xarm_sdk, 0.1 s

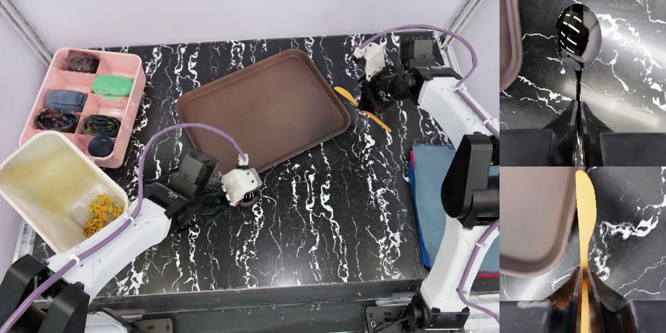R 515 -275 60, 46 40 -79, 62 -78 -3, 6. L 261 86 55, 20 -53 -82, -92 -39 3, 4. Camera 40 33 856, 37 -1 -93, -6 -100 -1
right.set_servo_cartesian([514.6, -274.9, 59.6, -178.1, -37.5, 37.3])
right.set_gripper_position(64)
left.set_servo_cartesian([261.1, 86.4, 54.7, 177.9, -34.4, -65.8])
left.set_gripper_position(36)

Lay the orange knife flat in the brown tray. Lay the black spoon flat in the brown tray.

right.set_servo_cartesian([536.6, -244.5, 70.1, -178.7, -38.8, 35.0])
right.set_gripper_position(0)
left.set_servo_cartesian([313.9, 55.4, 74.0, 179.2, -38.1, -64.0])
left.set_gripper_position(0)
